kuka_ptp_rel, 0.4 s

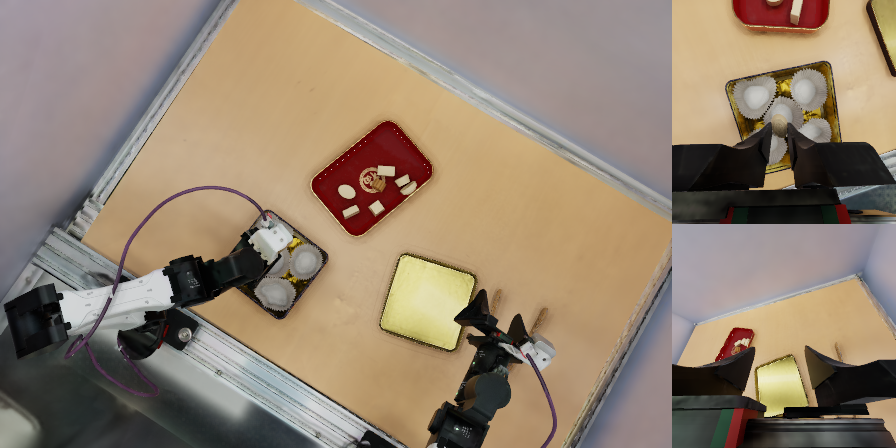R joints 2 58 35 12 -1 20, 361 -277 235, 98 6 -20, -2 -94 -34, 81. L joints -41 62 30 -17 -14 -19, 222 154 79, 63 -24 -74, -29 -95 6, 26. Camera 183 -42 1485, 12 8 -99, 52 -85 0

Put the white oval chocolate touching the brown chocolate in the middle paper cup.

L: PTP_REL {A1 -0.08, A2 0.27, A3 0.02, A4 0.07, A5 -0.02, A6 0.39}
L: GRIP(14.3)
